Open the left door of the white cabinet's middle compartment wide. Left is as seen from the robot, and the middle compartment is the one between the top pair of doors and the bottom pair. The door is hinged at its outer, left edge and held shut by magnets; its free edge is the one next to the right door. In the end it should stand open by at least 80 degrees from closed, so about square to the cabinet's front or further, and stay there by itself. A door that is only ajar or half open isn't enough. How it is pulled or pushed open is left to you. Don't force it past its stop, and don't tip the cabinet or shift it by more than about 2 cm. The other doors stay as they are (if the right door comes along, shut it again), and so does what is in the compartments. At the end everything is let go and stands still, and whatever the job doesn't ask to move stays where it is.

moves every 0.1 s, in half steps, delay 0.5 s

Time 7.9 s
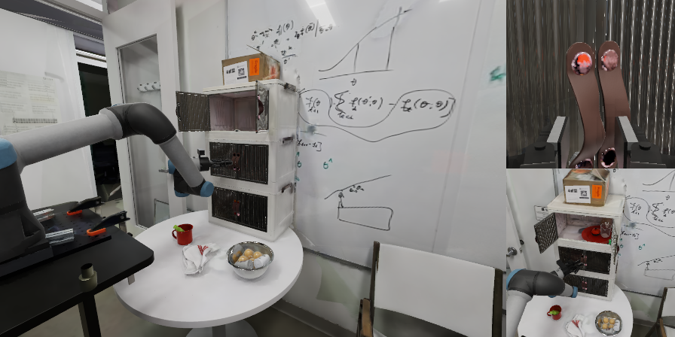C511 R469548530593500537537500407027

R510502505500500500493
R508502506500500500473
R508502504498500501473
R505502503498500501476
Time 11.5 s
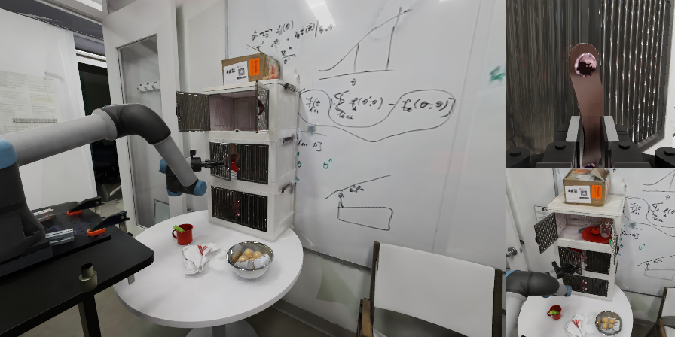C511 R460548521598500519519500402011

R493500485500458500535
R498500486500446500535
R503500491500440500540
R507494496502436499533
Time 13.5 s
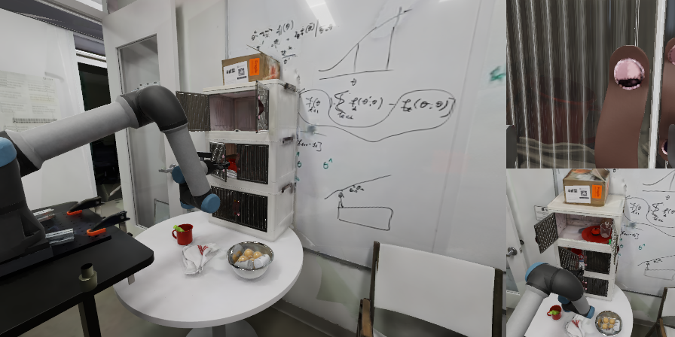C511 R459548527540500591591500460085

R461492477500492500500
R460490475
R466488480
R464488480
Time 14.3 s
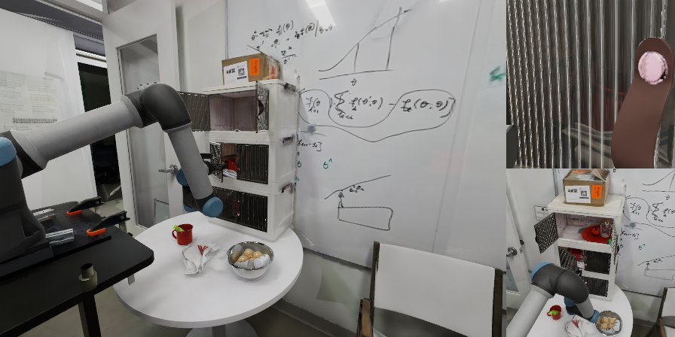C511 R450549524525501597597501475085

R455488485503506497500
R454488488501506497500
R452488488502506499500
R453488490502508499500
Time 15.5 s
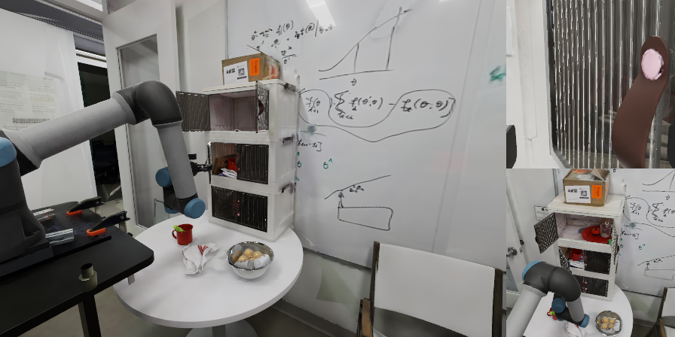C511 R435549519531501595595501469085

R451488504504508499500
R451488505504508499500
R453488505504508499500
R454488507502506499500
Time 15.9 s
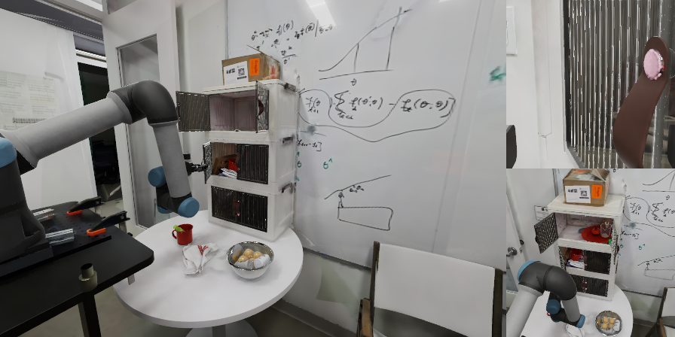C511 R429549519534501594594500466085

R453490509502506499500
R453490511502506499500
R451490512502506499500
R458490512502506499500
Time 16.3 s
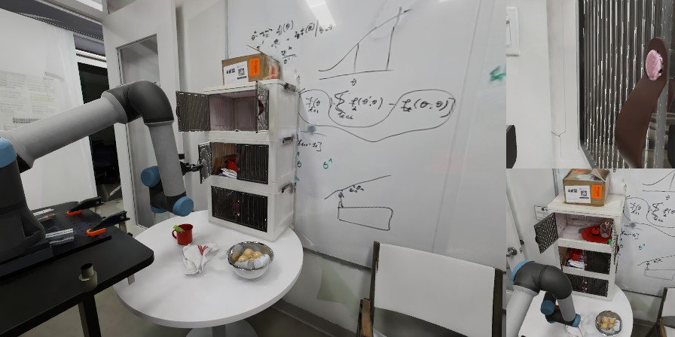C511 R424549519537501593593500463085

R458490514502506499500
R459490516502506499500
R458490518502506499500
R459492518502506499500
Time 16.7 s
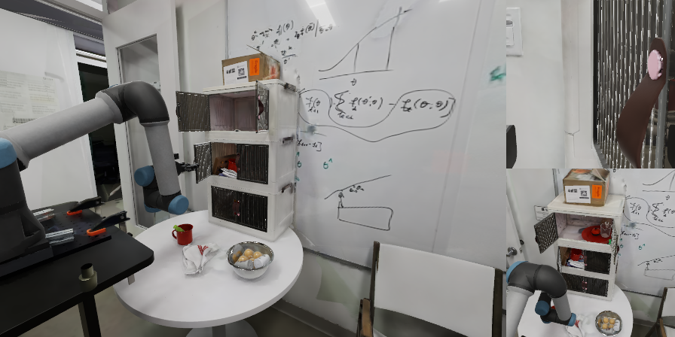C511 R418549520539501592592500461085

R458492520500506500500
R459494522500506500500
R466496519
R470496518500506500500
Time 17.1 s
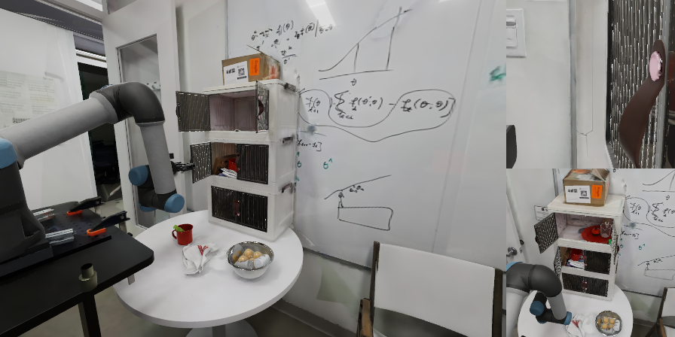C511 R413549522541501591591500459085

R474496517
R482494502
R487494487
R492490475
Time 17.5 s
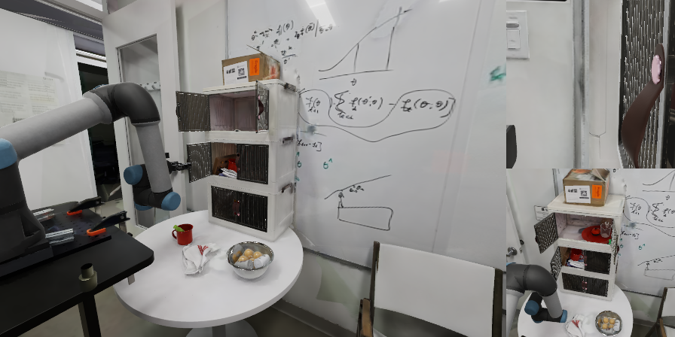C511 R409548523543500590590500457085

R493482466
R492476463
R492472463
R493472465
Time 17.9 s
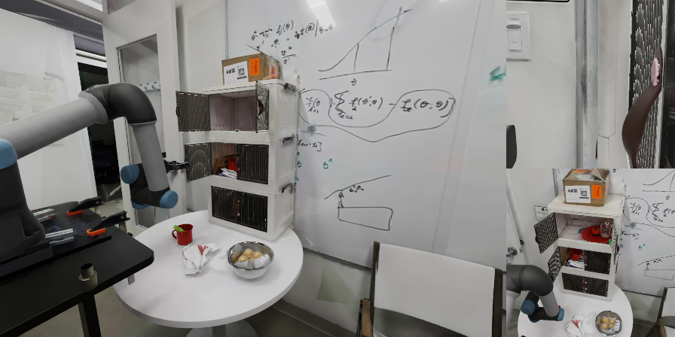C511 R405548525545500589589500455085

R494474470
R493470471
R492466469
R489460468
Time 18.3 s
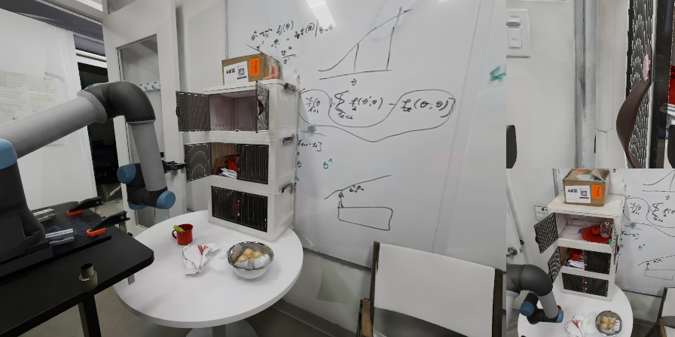C511 R404547521545501589589500455085

R489458466
R489456466
R489456468
R492464475
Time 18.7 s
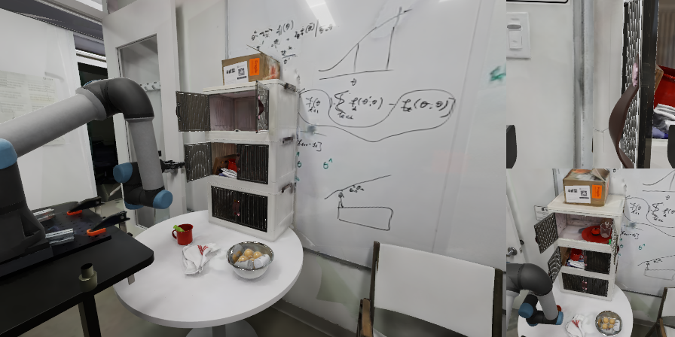C511 R403545517545501589589500455085

R496472482
R499480490
R500484494
R501486497
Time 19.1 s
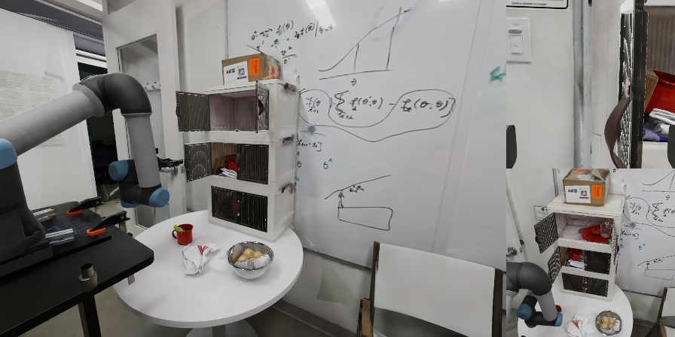C511 R402542513545501589589500455085

R501488497
R500490500
R500492500
R500496500
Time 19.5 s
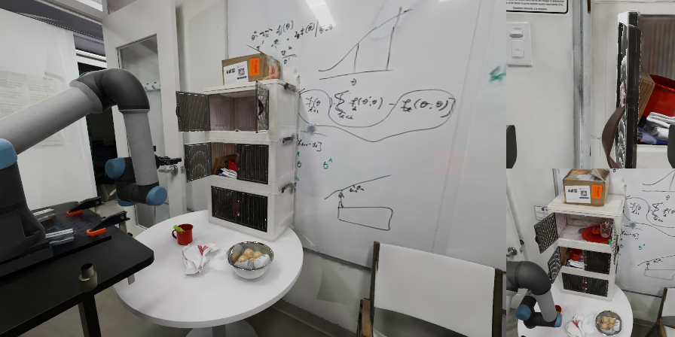C511 R401540511545501589589500455085

hold
hold
hold
hold
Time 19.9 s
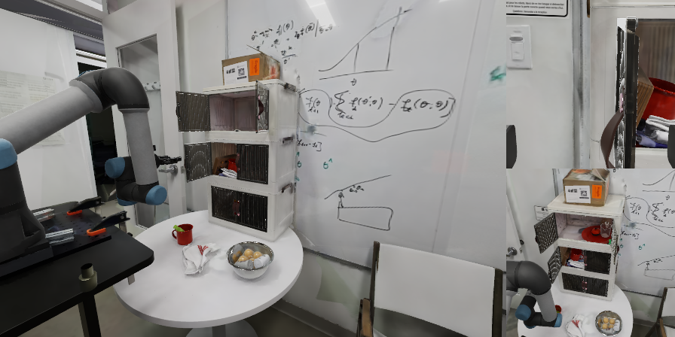C511 R401538511545500589589500455085

hold
hold
hold
hold
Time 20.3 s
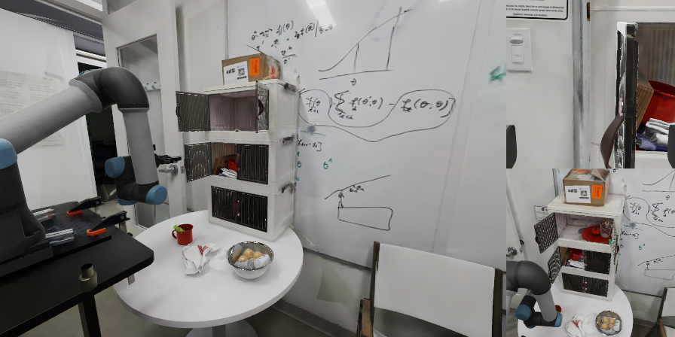C511 R401538511545500589589500455085

hold
hold
hold
hold
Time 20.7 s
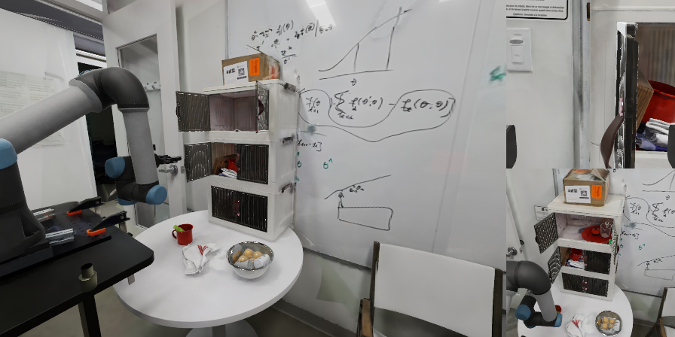C511 R401538511545500589589500455085

hold
hold
hold
hold
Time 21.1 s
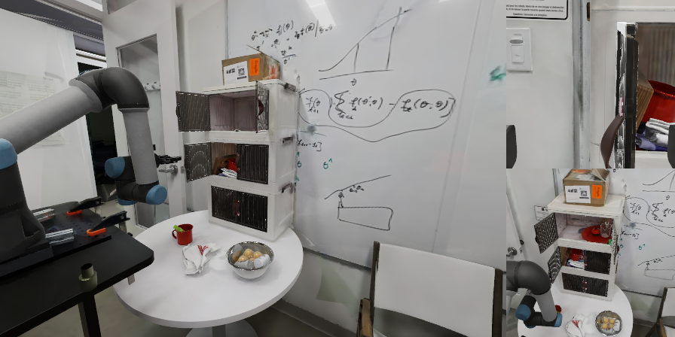C511 R401538511545500589589500455085

done
